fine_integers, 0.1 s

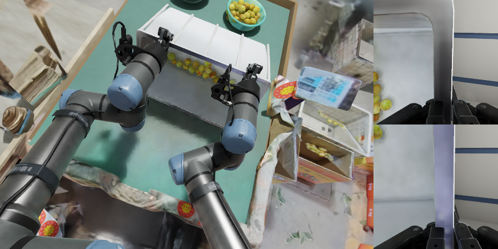R 891 -35 352, 95 -9 -29, 29 0 96, 8. L 915 250 343, 95 -9 -29, 29 0 96, 8. Camera 426 145 858, 38 -6 -92, 26 -95 16
89130,-3475,35244,14548,13538,9790,792,91451,25021,34278,14488,13568,9773,777

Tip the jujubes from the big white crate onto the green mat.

91213,-3925,32446,13157,12817,10785,44,92480,24757,31634,13161,12790,10828,1
